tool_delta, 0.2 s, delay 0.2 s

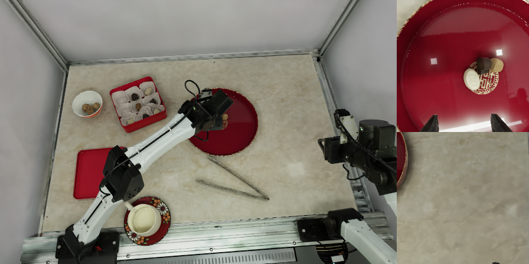R 397 720 280, -10 78 62, 99 1 15, 44. L 37 829 405, 13 89 44, 99 -13 -3, 47. Camera 927, 0 92 40, 100 0 0

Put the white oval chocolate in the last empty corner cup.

R500500500 L489517521500504502501
